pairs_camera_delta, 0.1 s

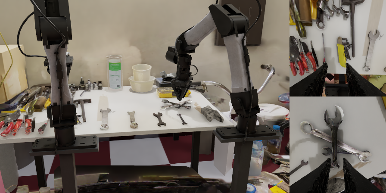R 164 2 1272, -4 91 40, 51 -33 79, 27. L -328 -63 1106, -2 87 49, 99 -4 12, 39. Camera 456, 0 -95 -32

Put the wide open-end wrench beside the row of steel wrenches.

R: position x=+0 y=+0 z=+0 grip=-1 | L: position x=+0 y=-1 z=+2 rotation rx=+0.9 ry=-0.1 rz=+0.2 grip=+1
